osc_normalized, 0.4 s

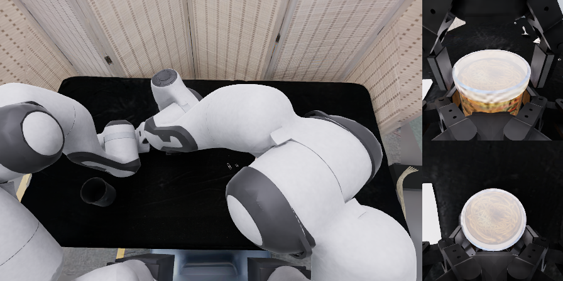R 517 129 66, -1 -1 -100, -94 -33 1, 82. L 523 114 26, 30 -89 -34, -95 -32 0, 80. Camera 133 -9 861, 41 2 -91, 4 -100 -1

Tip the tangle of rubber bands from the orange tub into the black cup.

[0.003, 0.000, 0.004, 0.000, 0.000, -0.017, 0.01, -0.001, -0.001, 0.002, 0.000, 0.000, 0.000, 0.05]
